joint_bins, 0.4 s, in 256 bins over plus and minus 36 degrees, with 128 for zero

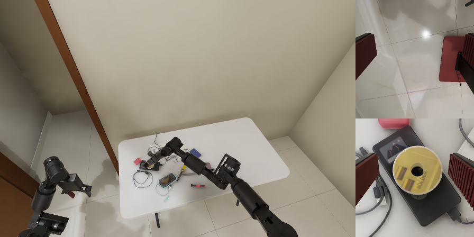R joints -20 88 52 -42 49 60 0, 626 109 69, 35 39 -85, 74 -67 -1, 72. L joints 52 71 -95 -113 -48 141 -50, 369 465 143, -2 0 -100, 2 -100 0, 84. Camera -57 -56 1200, 70 -4 -72, -4 -100 1

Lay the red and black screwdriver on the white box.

105 66 133 42 183 149 90 151 128 128 128 128 128 128 128 254
